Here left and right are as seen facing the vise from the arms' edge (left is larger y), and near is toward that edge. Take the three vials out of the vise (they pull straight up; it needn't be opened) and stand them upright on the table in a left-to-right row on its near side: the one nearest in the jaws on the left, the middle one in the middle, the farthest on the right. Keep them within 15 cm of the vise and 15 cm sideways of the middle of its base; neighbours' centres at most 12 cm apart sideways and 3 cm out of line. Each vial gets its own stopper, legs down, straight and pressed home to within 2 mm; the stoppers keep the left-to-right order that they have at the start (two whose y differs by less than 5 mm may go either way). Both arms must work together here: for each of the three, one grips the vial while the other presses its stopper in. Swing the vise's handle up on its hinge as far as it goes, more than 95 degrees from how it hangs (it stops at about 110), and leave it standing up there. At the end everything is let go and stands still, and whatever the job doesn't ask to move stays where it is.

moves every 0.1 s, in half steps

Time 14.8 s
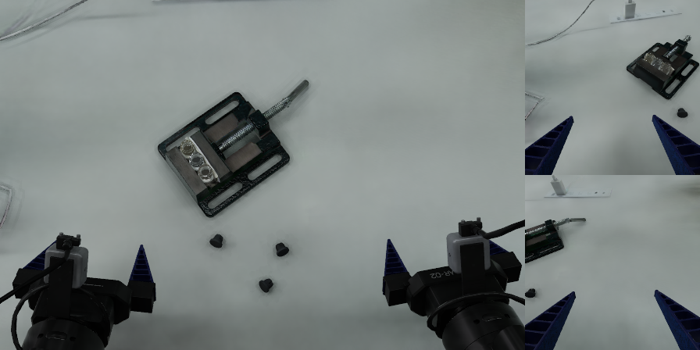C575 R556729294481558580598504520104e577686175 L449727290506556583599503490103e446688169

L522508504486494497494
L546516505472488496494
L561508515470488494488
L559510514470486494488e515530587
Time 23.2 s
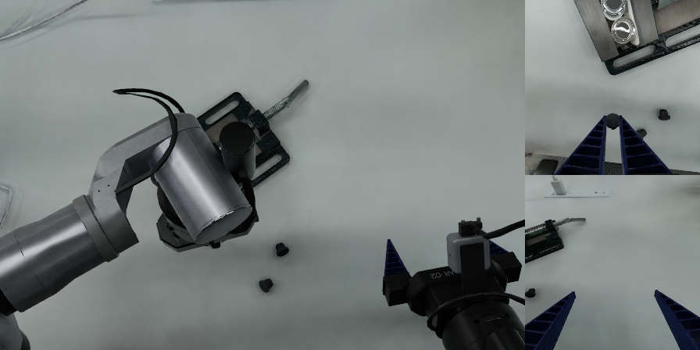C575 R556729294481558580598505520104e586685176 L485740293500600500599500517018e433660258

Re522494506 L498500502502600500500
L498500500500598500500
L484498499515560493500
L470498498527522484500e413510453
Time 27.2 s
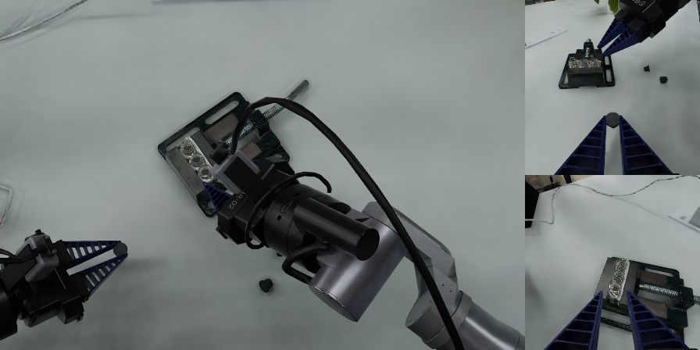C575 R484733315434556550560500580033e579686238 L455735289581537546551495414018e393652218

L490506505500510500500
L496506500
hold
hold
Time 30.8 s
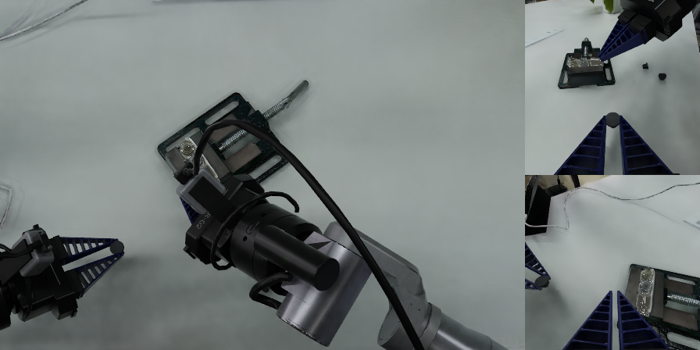C575 R474731308433556550560500580008e574688237 L454736290582538544549495413018e394653220

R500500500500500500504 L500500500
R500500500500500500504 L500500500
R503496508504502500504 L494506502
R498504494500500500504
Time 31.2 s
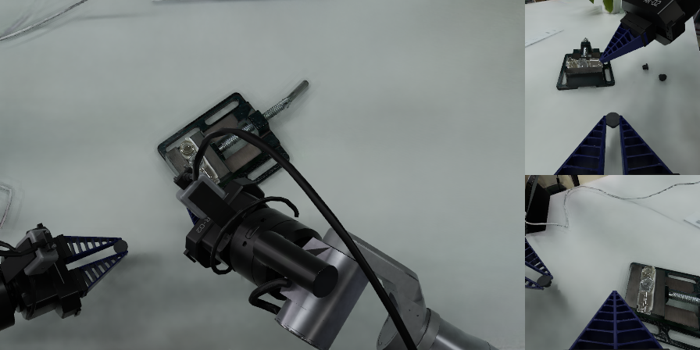C575 R474731308434556550560499580000e574688236 L455736290582537544549495413018e394654221

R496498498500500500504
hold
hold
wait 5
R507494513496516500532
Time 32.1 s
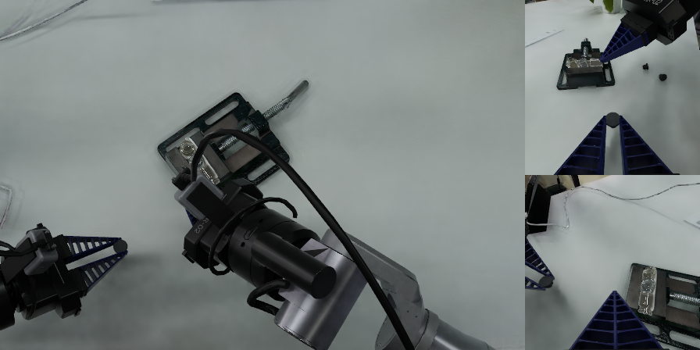C575 R474731308435556551562499579006e573688236 L455736290582537544549495413018e394654221

R514486525494532498532
R516484529494536496521
R518490529492536495500e465496511
R518500529494520500500e498486532
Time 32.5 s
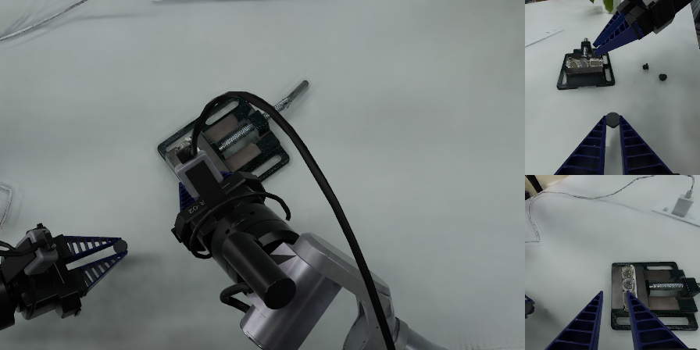C575 R477729313450560562579502562032e565690234 L455736290582537544549495413018e394654221

R514506527
R516512521
R511510515502490500500
R509510513504482500500e549474540
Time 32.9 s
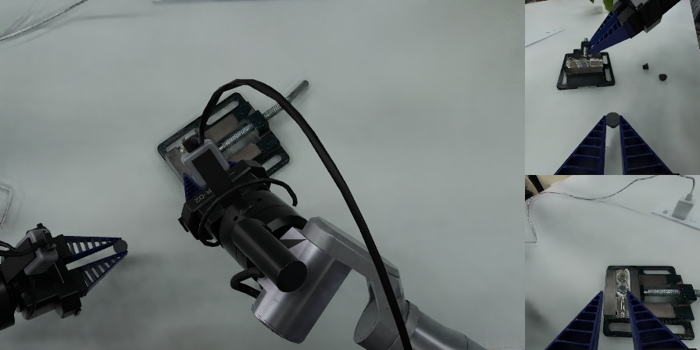C575 R478729317448559561577502564032e568688238 L455736290582537544549495413018e394654221

R513512515504482500500e551470544
R507508511504484500500
R509512509504480500500
R507512509504472502500
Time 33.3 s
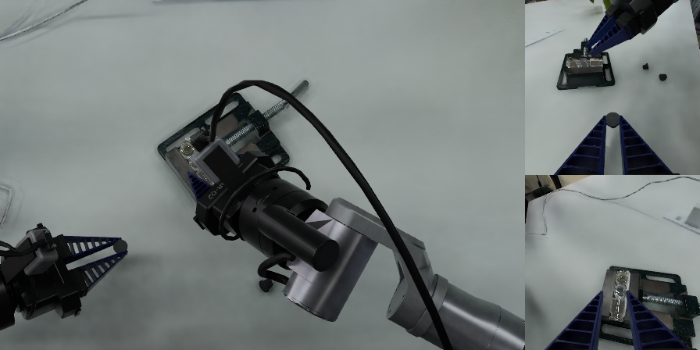C575 R479731318438557554567502575032e576683245 L455736290582537544549495413018e394654221

R511510513504478500500
R509506509502492498500
R504504502
R504504502
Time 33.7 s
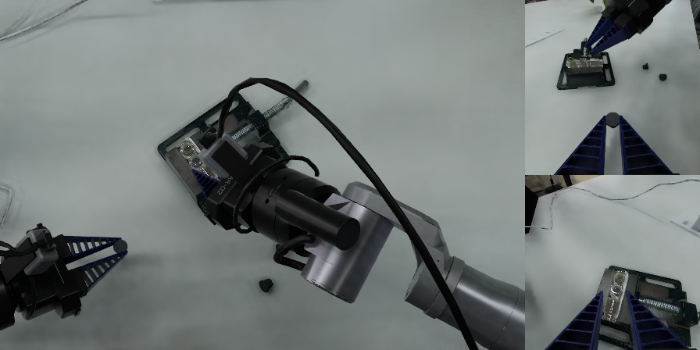C575 R480732319433556549559501580032e580679249 L455736290582537544549495413018e394654220

R504504502
hold
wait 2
R496506506500512500500
R489514509500522500500
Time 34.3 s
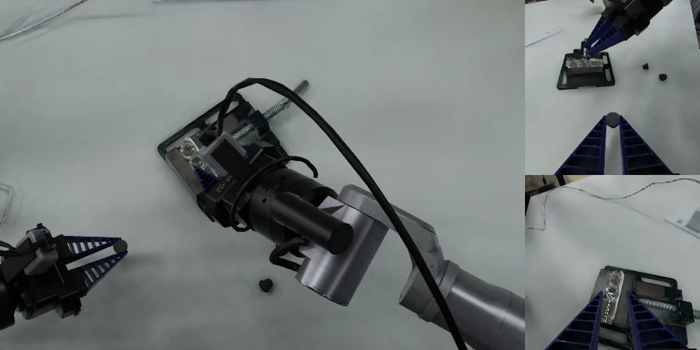C575 R480733321437556553564499577032e577681247 L455736290582537544549495413018e394654220

R482518503498524502500
R487518507500526502500
R489518509500516502500
R489522509
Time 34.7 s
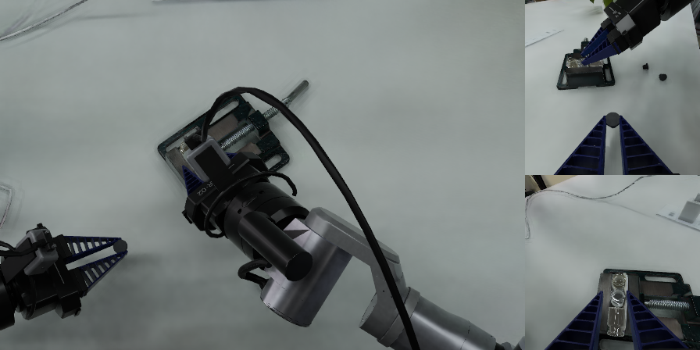C575 R477737322443556561573500568032e569686242 L455736290582537544549495413018e394654220

R497514512e495488520
R496506506e500488520
R498504504500498498468
R500502502500500500468
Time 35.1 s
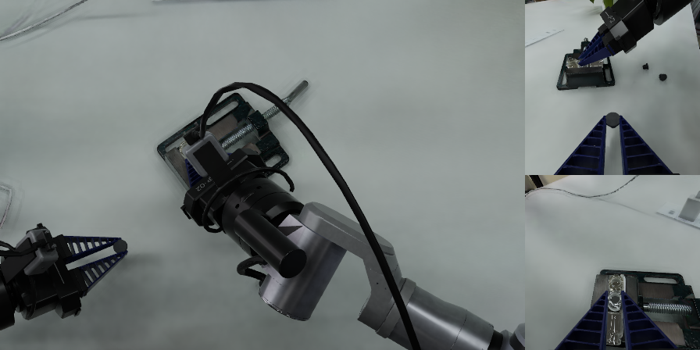C575 R476739324444556561574500568019e568684245 L455736290582537544549495413018e394654220

R500500500500500500483
R500500500500500500483
R498500500500500500483
R498496500
R496492502
R496488504
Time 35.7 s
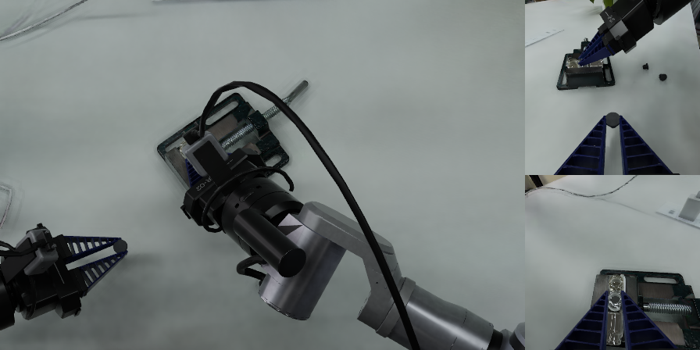C575 R476739324444556561574500567018e568684245 L455736290582537544549495413018e394654220

R494482504
R494458504
R492434505e516480527
R487426509504498504490e514478529
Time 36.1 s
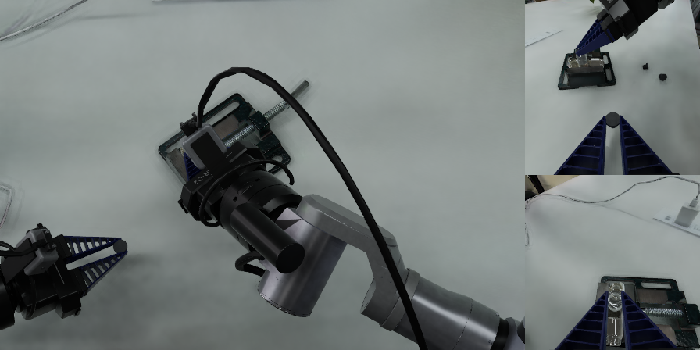C575 R476731324444557561574501567018e570682248 L455736290582537544549495413018e394654220

R492450503
R498476500
R500490502
hold
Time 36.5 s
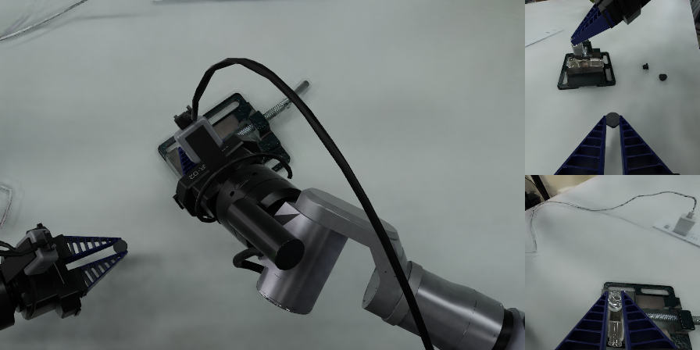C575 R475727324444556561574501568018e570680250 L455736290582537544549495413018e394654220

hold
R518498475
R534498450
R537502437
R519500457
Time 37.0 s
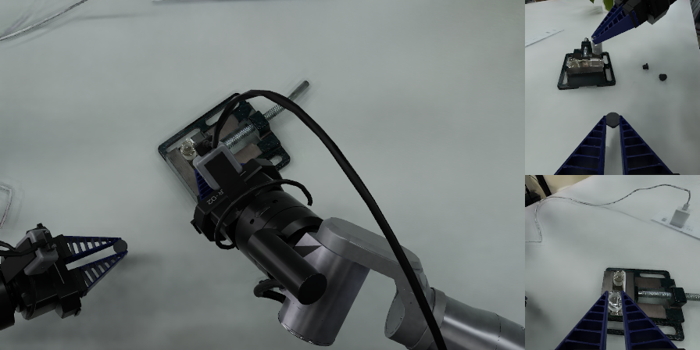C575 R481727315444556561574500568018e578683243 L455736290582537544549495413018e394654220

R521504457
R532506448
R537512437
R521504459
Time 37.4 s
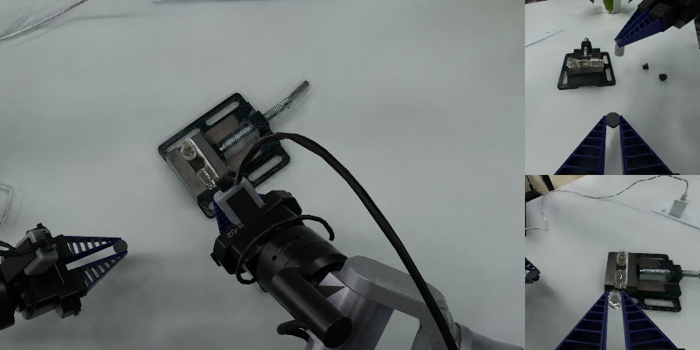C575 R487728307444556561574500568018e584685237 L455736290582537544549495413018e394654220

R514526469
R518548469
R523562462498498500490
R518562475
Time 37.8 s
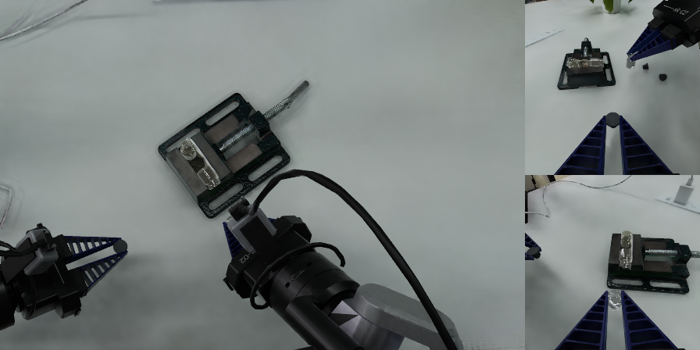C575 R491737300443555560573501569018e588688229 L455736290582537544549495413018e394654220

R511566485
R505548492e490512475
R502528494
R500510502500500500514
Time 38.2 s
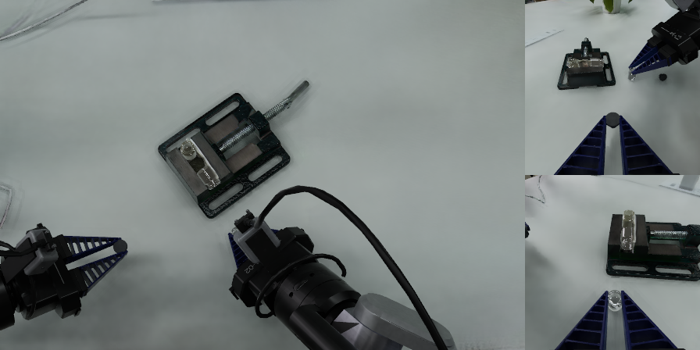C575 R492745298443556560573501569019e587689225 L455736290582537544549495413018e394654220

R500504502500500500512
R498500500502500500509
hold
hold
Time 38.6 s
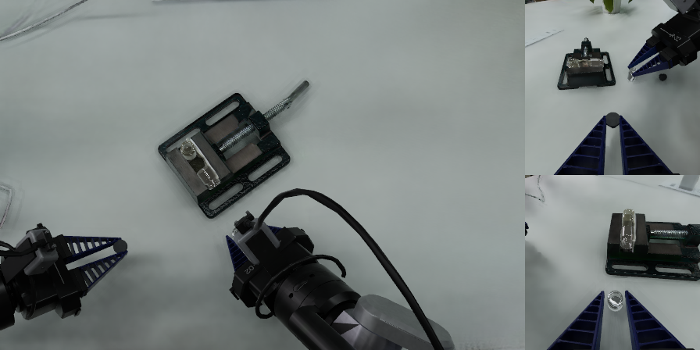C575 R492745298443556560573500569029e587689224 L455736290582537544549495413018e394654220

hold
R509476491
R517452483
R511456489503488490516
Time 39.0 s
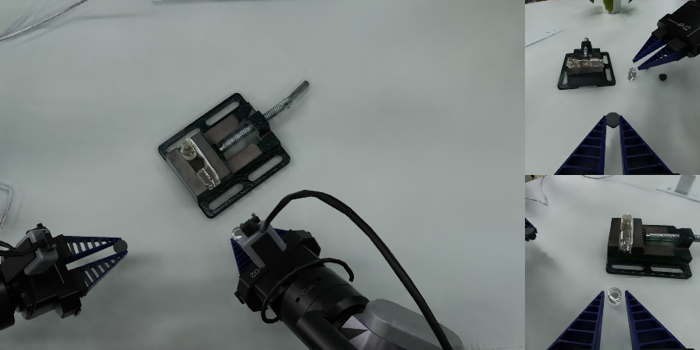C575 R494740296443557559572499570033e590687226 L455736290582537544549495413018e394654220

R500470498504476478516
R493472508506470474509
R491474509506470474500
R493480514506470474500
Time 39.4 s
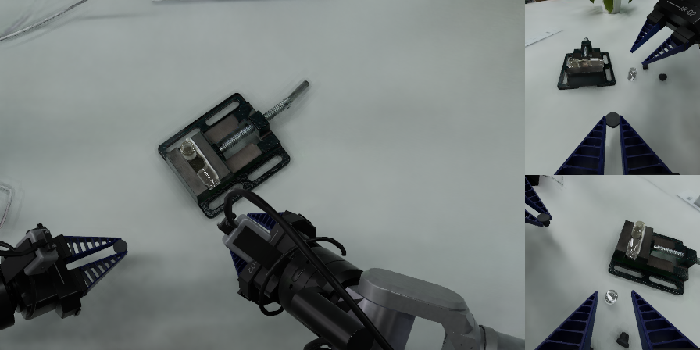C575 R493736297443566549554486583045e592680240 L455736290582537544549495413018e394654220

R491484517508470477500
R492490521508472475500
R493494519506472472500
R490494523506472474500
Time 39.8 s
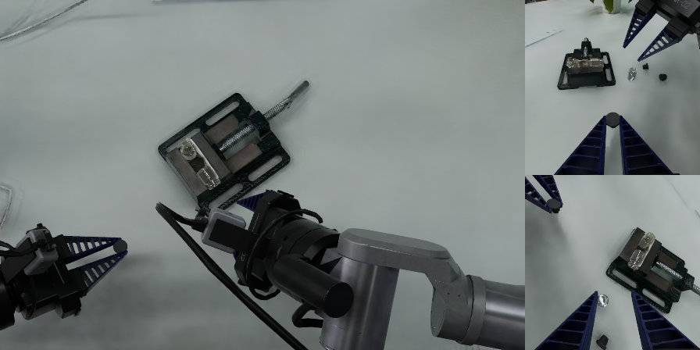C575 R491734300446575539531474591045e588671254 L455736290582537544549495413018e394654220

R490496523506472474500
R490500521506472474500
R490500521506472474500
R492500523506472472500
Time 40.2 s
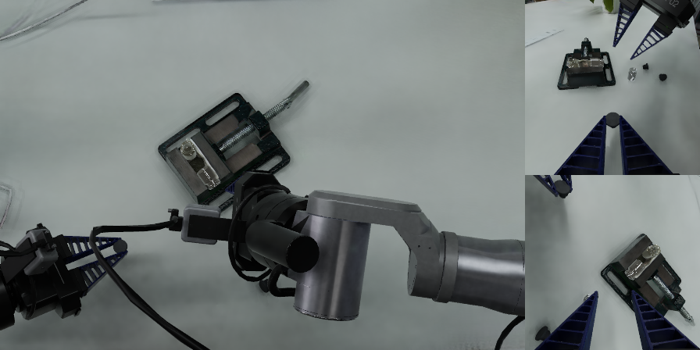C575 R489733304454583531505467594045e580663263 L455736290582537544549495413018e394654220

R490498523506472472500
R490498523506472474500e450476524
R492498523504472474500e450478518
R492496523504474474500
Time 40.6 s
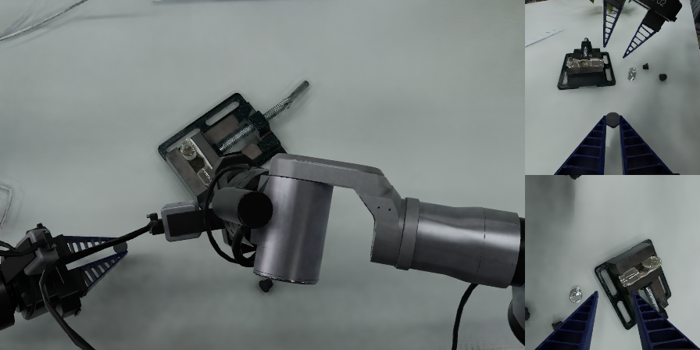C575 R487733308464590525477466591045e570657269 L455736290582537544549495413018e394654220

R490494525506476476500
R497500514503486486500
R499498512503488488500
R499500510503484484500
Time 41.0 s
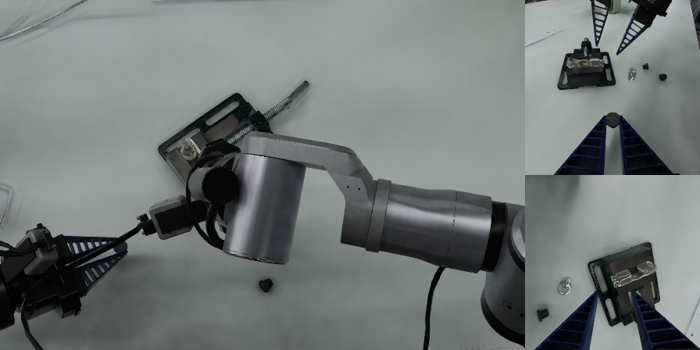C575 R485732311472593523462467586045e562653271 L455736290582537544549495413018e394654220

R493496514503484484500
R497498510503488488500
R499496510503486486500
R499498508504480480500
